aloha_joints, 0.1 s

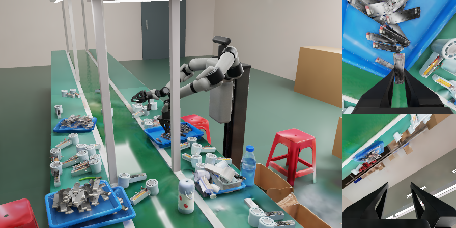R joints 3 76 -21 -125 -91 27 -9, 519 -273 219, 99 13 -9, -5 83 56, 54. L joints -69 37 -87 -97 -13 3 -62, 384 69 99, -8 -3 -100, -64 77 3, 21. Camera 952 1704 839, -32 -88 -34, -94 34 0
[-1.196, 0.642, -1.524, -1.685, -0.234, 0.045, -1.084, 0.24, 0.053, 1.321, -0.371, -2.187, -1.580, 0.468, -0.149, 0.60]

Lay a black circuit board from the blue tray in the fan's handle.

[-1.211, 0.715, -1.523, -1.659, -0.276, -0.138, -1.075, 0.00, 0.053, 1.321, -0.371, -2.187, -1.580, 0.468, -0.149, 0.62]
